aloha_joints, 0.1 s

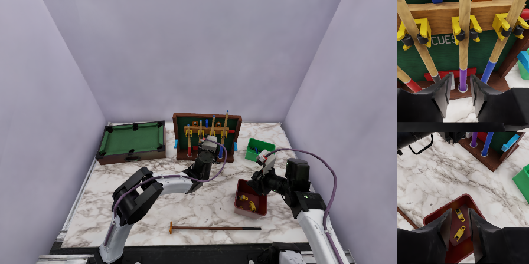R joints -5 50 41 -30 -40 -27, 258 -230 180, 66 58 -48, 66 -75 0, 31. L joints -49 123 76 42 -37 -5, 456 -75 136, 97 -22 -8, -22 -98 1, 31. Camera -96 -5 840, 68 -2 -73, -2 -100 1
[-0.862, 2.153, 1.328, 0.726, -0.641, -0.083, 0.34, -0.095, 0.868, 0.722, -0.522, -0.694, -0.473, 0.35]

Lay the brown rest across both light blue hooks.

[-0.884, 2.013, 1.126, 0.735, -0.641, -0.115, 0.36, 0.063, 0.853, 0.750, -0.675, -0.465, -0.495, 0.36]
